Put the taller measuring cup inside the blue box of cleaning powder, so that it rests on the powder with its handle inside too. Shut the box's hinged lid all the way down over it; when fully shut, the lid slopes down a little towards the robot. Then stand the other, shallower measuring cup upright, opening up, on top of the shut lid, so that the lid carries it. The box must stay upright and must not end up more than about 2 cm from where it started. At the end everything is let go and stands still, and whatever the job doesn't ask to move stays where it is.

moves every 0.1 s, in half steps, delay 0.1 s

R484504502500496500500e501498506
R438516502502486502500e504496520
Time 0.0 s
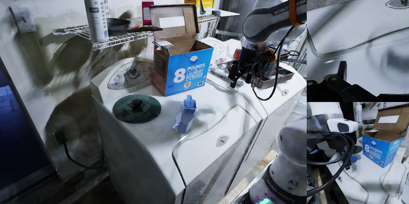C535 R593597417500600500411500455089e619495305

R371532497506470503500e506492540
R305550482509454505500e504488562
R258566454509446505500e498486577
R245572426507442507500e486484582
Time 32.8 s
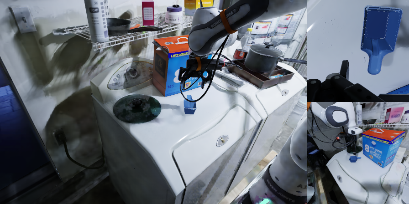C535 R547611430503600502400502505085e601492336

R483520488501510506500
R483514490501508508500
R483512490503508508500
R483512492503508508500
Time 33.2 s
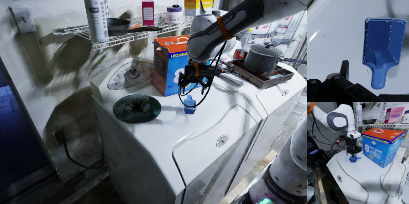C535 R547616427503600499400503509085e599493337

R483510492503508508500
R483508494503508508500
R483506494503508508500
R483506496503506508500
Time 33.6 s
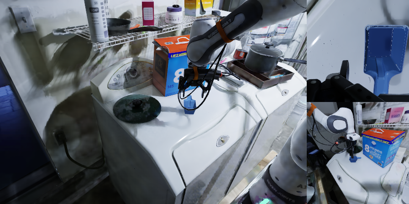C535 R547619425504600498401504511085e599493338

R482502498503506508500
R482498500503504508500
R482494502503504508500
R482492504505502508500
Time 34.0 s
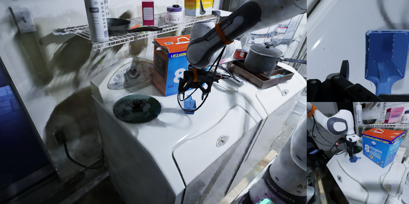C535 R547620424504600497401504512085e598493338

R483490506505502508500
R483490506505502508500
R486490503505502506500
R492492501
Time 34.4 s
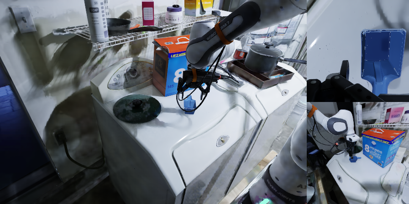C535 R545620425501600499401502513085e598493338

R498494500
R502494498
R504494498
R506494497
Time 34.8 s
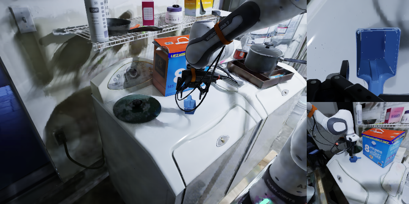C535 R544619425501600500401501513085e598493338

R506496497
R504498500
hold
hold
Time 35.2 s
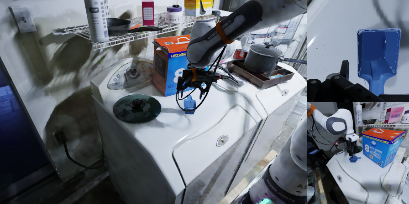C535 R544619425500600500401500514085e599493337

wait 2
R502520500
R502536500
R500546500
R498542502
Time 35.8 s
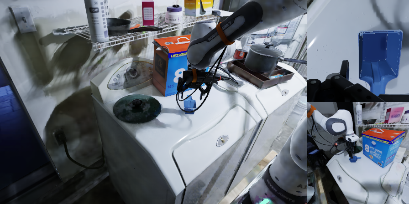C535 R545622424500600500401500514085e598493338

R496540504
R497536506
R495534507
R495534507
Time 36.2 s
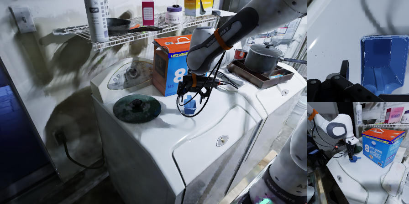C535 R545626424500600500401500514085e597493340

R495532507
R495532507
R497530506
R497526506
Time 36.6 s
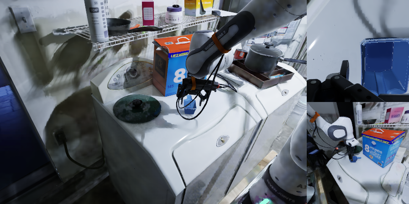C535 R545629424500600500401500514085e595494341

R497520506
R495514509
R495510509
R495510509
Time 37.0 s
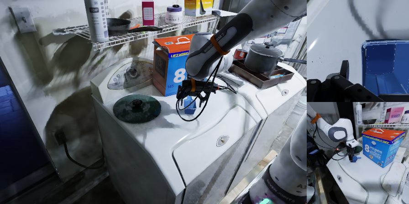C535 R545630424500600500401500515085e594494342

R495508507
R497506506
R497504506
R497500506
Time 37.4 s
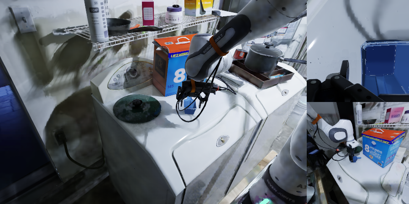C535 R545631424500600500401500514085e594494343

R497498506
R498498504
hold
hold
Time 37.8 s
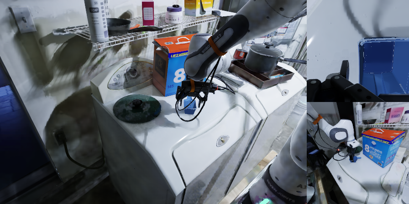C535 R544631425500600500401500513085e593494343

hold
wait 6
R502498496498500500460
R502498496498500500460
R500498496498500500460
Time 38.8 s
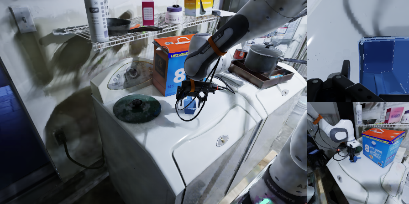C535 R545631425500600500401500514068e593494344

R500498496498500500460
R500498498500500500460
R500498498500500500460
R500498498500500500460
